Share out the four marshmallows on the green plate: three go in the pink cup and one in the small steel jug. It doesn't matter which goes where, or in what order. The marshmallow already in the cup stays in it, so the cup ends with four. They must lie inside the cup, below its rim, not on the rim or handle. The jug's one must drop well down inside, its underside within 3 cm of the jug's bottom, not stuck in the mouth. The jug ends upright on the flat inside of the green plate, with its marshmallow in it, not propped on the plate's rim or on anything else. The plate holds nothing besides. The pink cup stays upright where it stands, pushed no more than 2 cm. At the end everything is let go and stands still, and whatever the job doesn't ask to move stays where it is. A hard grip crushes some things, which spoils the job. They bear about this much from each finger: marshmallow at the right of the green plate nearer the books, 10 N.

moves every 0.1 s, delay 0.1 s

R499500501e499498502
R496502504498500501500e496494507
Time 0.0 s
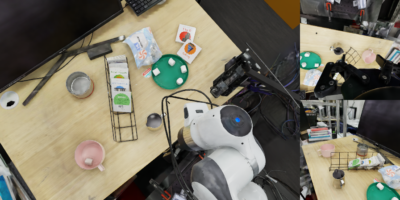C579 R517709251471595489438473426088e605644160

R492504509497499502500e492487515
R486506516495499503500e485478525
R479509525493498505500e478470536
R475513533491498506500e469463548
R473519542490499506500e460459559
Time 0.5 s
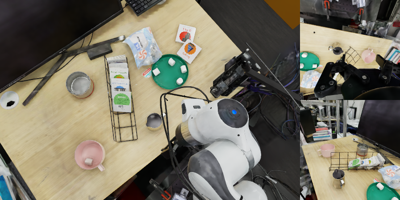C579 R514712255468594484440467427088e600639167

R473527551490500504500e450458567
R475536560491502503500e441460573
R479545567493503501500e432465577
R485554573495504498500e424472579
R493562578498505496500e417480579
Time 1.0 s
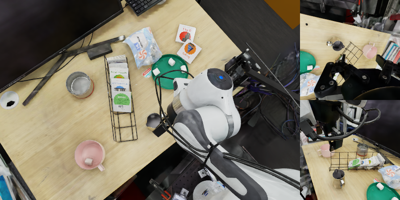C579 R507725272463590476439457433088e584628188

R501568581500505493500e412490577
R510572582503505491500e409500574
R520574583506505488500e408510570
R528572581508504486500e410519564
R535568578509502484500e414527558
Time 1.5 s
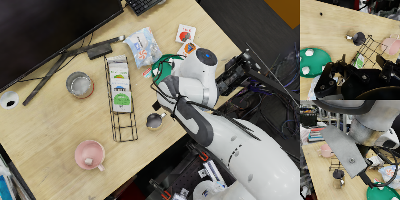C579 R512750298470594481430465437088e558626212

R540561575511501483500e417533550
R541552572512499483500e423537542
R539543566512498483500e431538535
R536534559511497484500e440538528
R531525550510496486500e450534522
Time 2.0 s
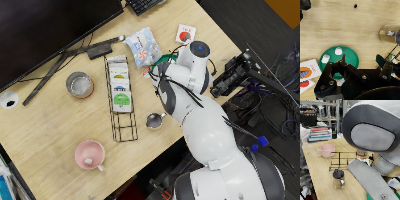C579 R528770319490599492425487435088e535635227

R525517541509496489500e460529515
R517509531507497492500e472521510
R509504521505498496500e483513505
R503500514503499498500
R500497510
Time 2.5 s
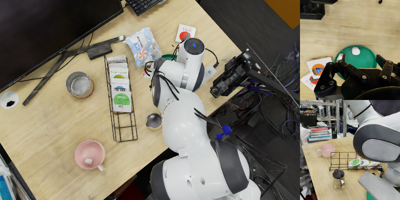C579 R534775328500600498426499433088e524643232

R500496508
R499496506
R499497505
R499498504
R499499503
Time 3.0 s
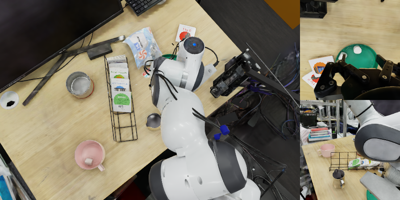C579 R534774329500600499426499433088e523643232

hold
hold
hold
hold
hold
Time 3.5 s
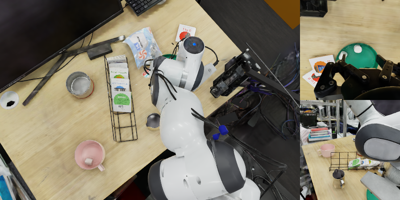C579 R534774330500600499426500433088e523644232

hold
R500506500501500500460
R500512500501500500460
R500518500500500500460
R500522499500500500470
R500525499500500500480
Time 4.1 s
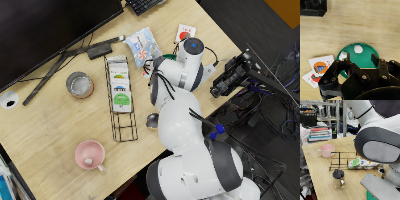C579 R534777330500600500426500433056e521645233

R501524500500500500490
R501518500
R500515501
R499513502
R498512503
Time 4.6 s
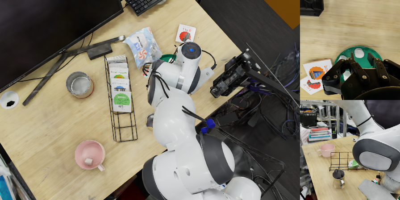C579 R535784329502600500426501433046e519649235

R499510502
R499511502
R498511502
R498512502
R498510502
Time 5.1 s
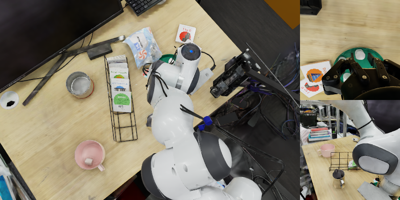C579 R535787329501600500426501433046e518650237

R498507502
R498505502
R498503502
R499502502
hold
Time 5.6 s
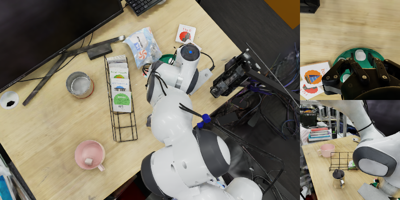C579 R534789330501600500426501433046e518651238

hold
hold
R499499498
R499499498
R499499498
R499499498
R500499498
R500499498
R500499498
R500499498
R500499498
R500499498
R500499498
R500499498
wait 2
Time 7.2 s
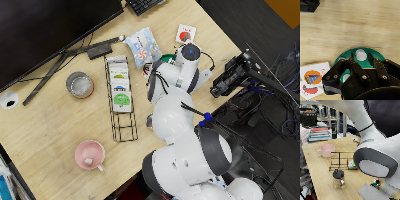C579 R534789330500600500426500433046e519651239

hold
hold
hold
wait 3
R501500501500500500479
R500500501500500500479
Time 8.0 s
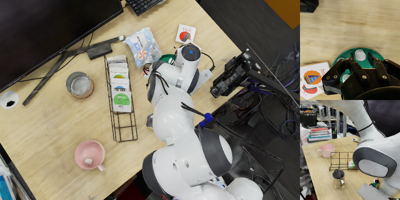C579 R534789330500600500426500433042e519651238

R500500501500500500483
R500500501500500500492
hold
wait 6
R500485501
R501470501
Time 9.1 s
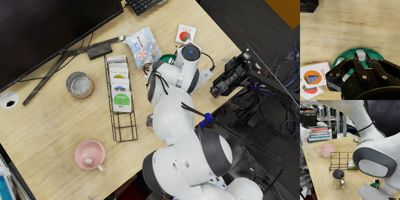C579 R534788330500600500426500433025e520650237

R497451498
R493438491
R486440481497501501500
R482447474496501502500
R486467475496501502500
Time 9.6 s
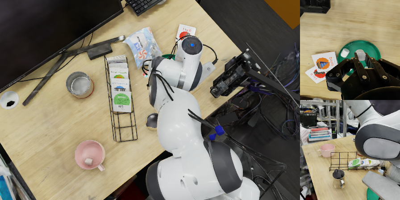C579 R532770332501600503427503432025e523643231

R492484479496502501500
R499495484496502500500
R503499488496502499500
R503499491497501498500
R502498493497501498500
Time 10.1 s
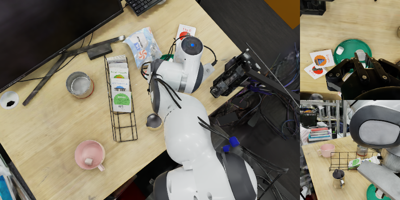C579 R530766328499600502427501432025e526638226

R500497495
R499497496
R499498499
R500498500
hold
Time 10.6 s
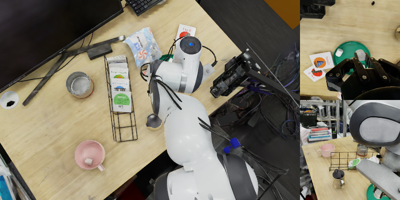C579 R530766326500600500426500432025e527638225

hold
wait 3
R492492493
R484483486500499500500
R475477477500498501500
R468476470500497502500
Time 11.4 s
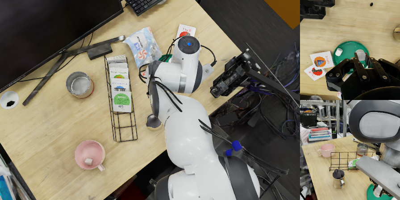C579 R527762324502600500427501432025e528636222

R466477465500497502500
R475484472500498503500
R474489471500499503500
R473493470500498503500
R468493468500498503500
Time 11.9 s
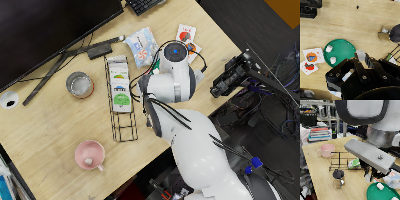C579 R517756314503600499429501429025e536630214

R472495475501498503500
R470496476502498503500
R469498476502497504500
R464498473502497504500
R469499479502498505500
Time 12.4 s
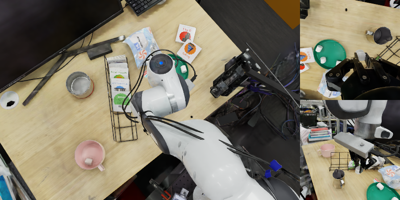C579 R507755303504600498432501427025e545627212

R468498479502498505500
R467498478503498505500
R462498474503497504500
R466498479503497505500
R465498478502497505500
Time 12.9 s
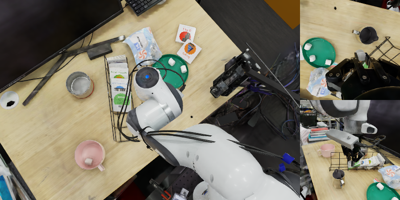C579 R496755293503600498435501424025e553626213

R465498478502497504500
R461498474502497503500
R468499480503498503500
R468499479503497502500
R467500478503497503500
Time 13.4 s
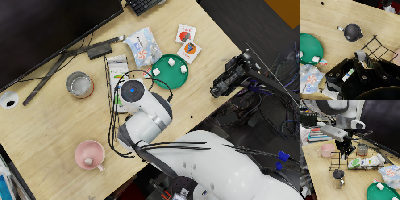C579 R486754283503600498438500422025e554625212

R463500474502497503500
R469500480502498503500
R468500478502498503500
R466501477502498503500
R461501473502497503500
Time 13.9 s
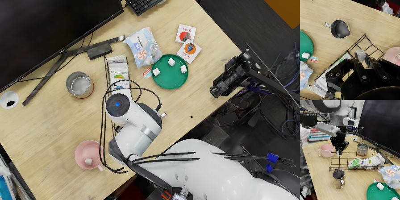C579 R475754274502600499441500419025e552625211

R468501479501498502500
R466502479501498502500
R465502479
R460502476502498501500
R466503483503499501500
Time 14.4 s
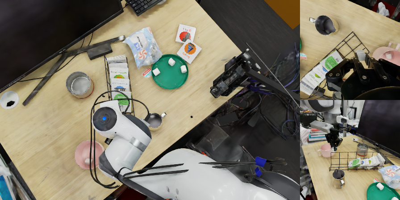C579 R465754263500600498445498417025e549625209

R465503482503499500500
R463504481503499500500
R459503476502499501500
R466504482
R465506481502499500500
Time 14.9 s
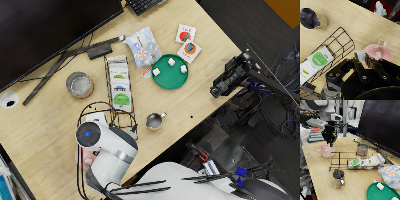C579 R454753253500600499448499415025e543626205

R464508479
R460509475502499500500
R467509481
R468519482
R469528483501500499500
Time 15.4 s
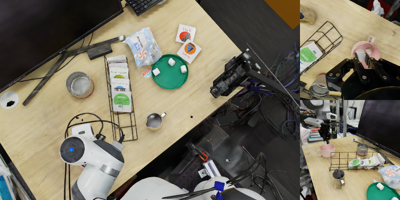C579 R444754244500600499449499414025e535628199

R467534481
R473544489
R479548498503498500500
R486548506503498500500
R490544510503499501500
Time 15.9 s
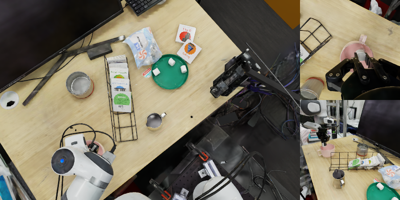C579 R437765237501600499449499414025e524633193

R491536509
R491530508
R491525507
R491522506
R492521506
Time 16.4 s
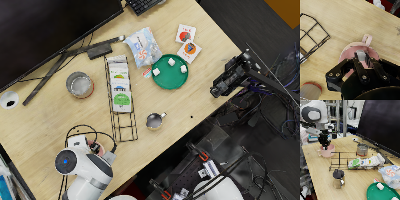C579 R437773238502600500449501414025e517637191

R492521506
R492521506
R493522506
R493519506
R493516506
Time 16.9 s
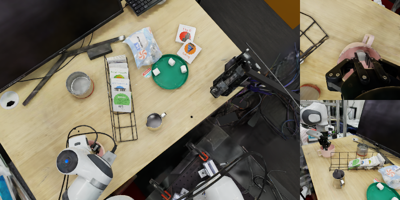C579 R437777238502600500449501414025e515638190

R493513506
R493512506
R495510506
R497508505
R498504502
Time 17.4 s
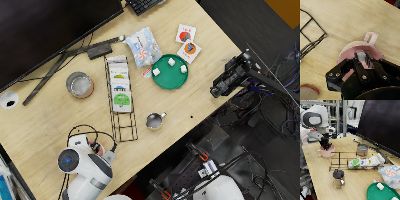C579 R435780239500600500449500414025e513640190

hold
hold
R500498499
R501498499
R502498499
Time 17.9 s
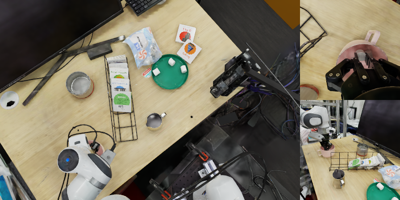C579 R435780240500600501450501414025e511641190

R502498499
R502498499
R502498499
R502498499
R502498499
R502498499
R502498499
R502499499
R502499499
R502500499
R502500500
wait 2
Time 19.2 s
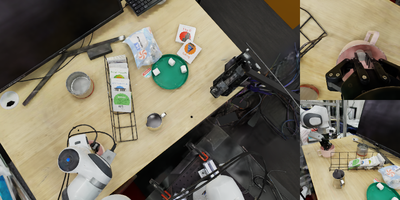C579 R435780239500600500450500414025e512641190

hold
hold
R500500500500500500508
R500500500500500500508
R500500500500500500506
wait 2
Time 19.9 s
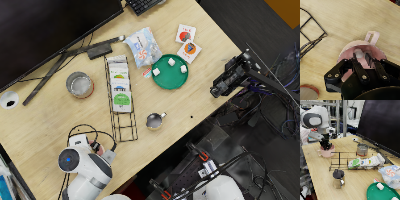C579 R435780239500600500449500414033e512640190

hold
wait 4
R500485500
R500471500
R503449502500499499500
R507432501
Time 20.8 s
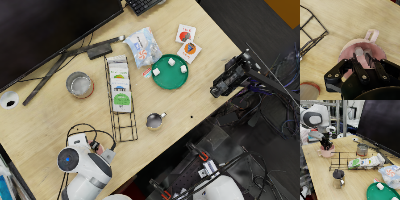C579 R434775241499600502450501413033e516638191

R521433514498497499500
R534440526497496499500
R543461533497495499500
R545478533497495499500
R542489530497493499500
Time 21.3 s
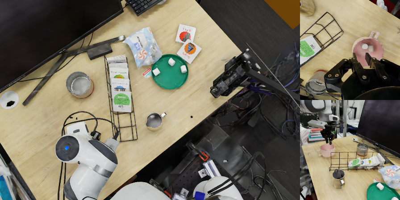C579 R444756251499600500454500411033e531630198

R530495521498494499500
R528496523499494499500
R527496527500493499500
R531496533500493499500
R525496528500494499500
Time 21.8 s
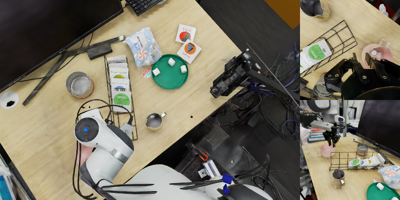C579 R456755261499600498460498408033e539627204

R526496529500494499500
R527495531500493499500
R530495535500492499500
R525495529500493499500
R527495530500493499500
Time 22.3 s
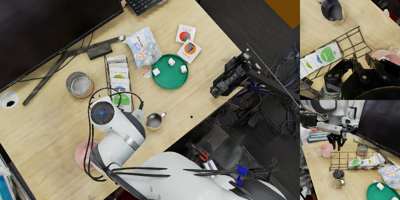C579 R466756272499600497467497406033e542627207

R528495531500492499500
R531495535500492499500
R526495530499493499500
R526495531499493499500
R526495532499493499500
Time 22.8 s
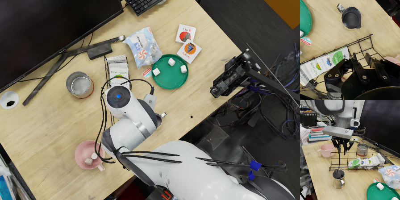C579 R477756282499600497475497403033e544626209

R528494536499492499500
R522494531499494499500
R522495534500494499500
R523495537500493498500
R527496542500493498500
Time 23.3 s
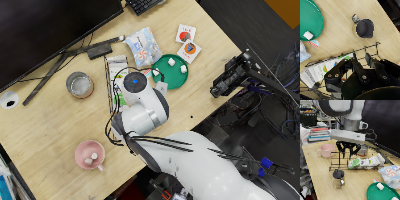C579 R487755291498600495484494401033e545627211

R522496537500494497500
R523496538501494497500
R524497539501493497500
R527497543500492497500
R522497537500494497500
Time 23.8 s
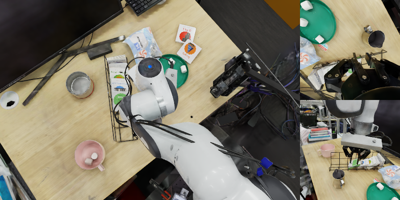C579 R498755302498600494493494400033e541628213

R522497538500494497500
R522498539500493497500
R524499542499492497500
R520499536499494497500
R521500538499494497500
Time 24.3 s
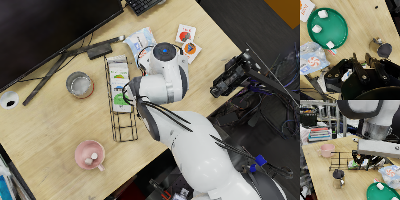C579 R509754313498600493500493400033e536631216

R521500539499493497500
R524501542499492497500
R519501536499494497500
R520502537499494497500
R521503538499493498500
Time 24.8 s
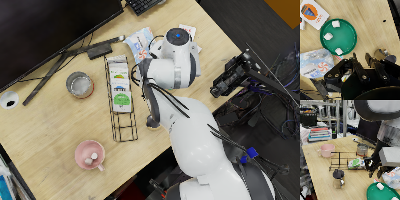C579 R520754324499600493507493401033e532634222

R524504542499493498500
R519504536498494498500
R520509536498495498500
R519514537498494498500
R522519540498493498500
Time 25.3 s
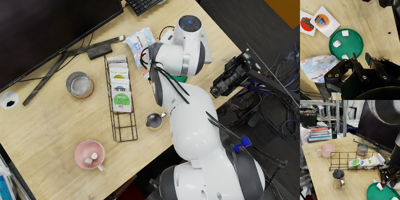C579 R530754334500600493514493401033e529639230

R517518533498495498500
R514527529498495498500
R509532524498495499500
R507535521498495499500
R506534520498496499500
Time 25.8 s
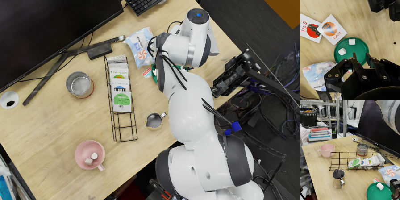C579 R537761342501600492520492402033e527645238

R504529519499497499500
R501526516
R498523513
R496521512
R496520511501498499500
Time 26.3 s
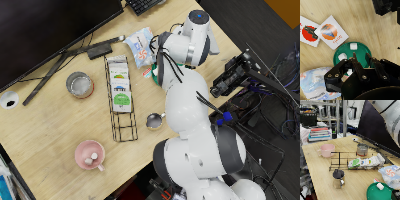C579 R540769343502599490522490403033e526650243

R496519512
R497519511
R497519511
R497518511
R497515511
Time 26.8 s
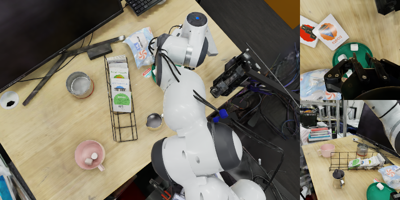C579 R540772343502599490523490403033e525652244

R497512511
R497510511
R496509511
R497509509
R499507507
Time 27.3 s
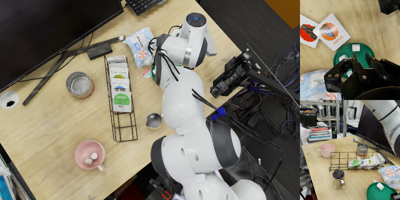C579 R539774345502600491523490403033e524653246

R500504504
hold
hold
R499498499
R499498498
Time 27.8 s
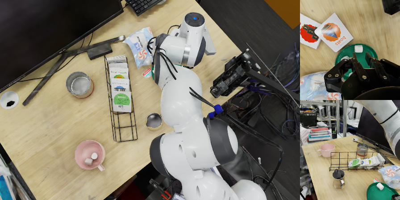C579 R539776347503600491523491403033e524655247

R500498498
R500498498
R500498498
R500498498
R500498498
R500498498
R500498498
R500498498
R500498497
R500499497
R500500497
R501500497
R501500497
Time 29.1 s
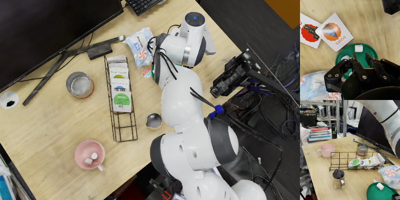C579 R539775346502600491523491403033e524655247

R500500498
hold
hold
hold
R500508499500499500510
R500515499500499500510
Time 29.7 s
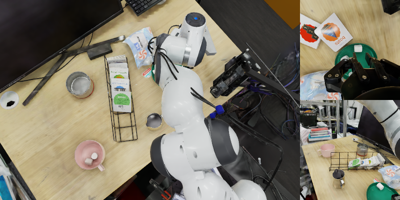C579 R539775346502600491523491403035e524655247

R501522498500500500508
R501526501
R502526504
R503525506
R504523507
